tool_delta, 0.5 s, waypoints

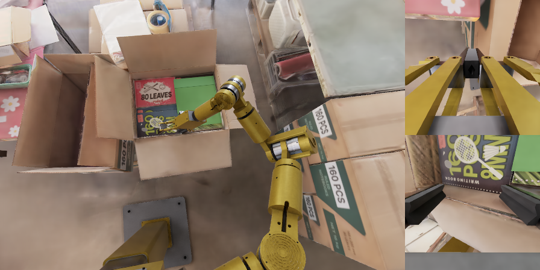R -84 857 236, -51 86 -4, 85 51 14, 88. L -652 735 114, 26 96 12, 96 -27 8, 0. Camera 1139, 7 96 26, 100 -8 0

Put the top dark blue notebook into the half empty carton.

R495533509499489507498 L531540476490504502500
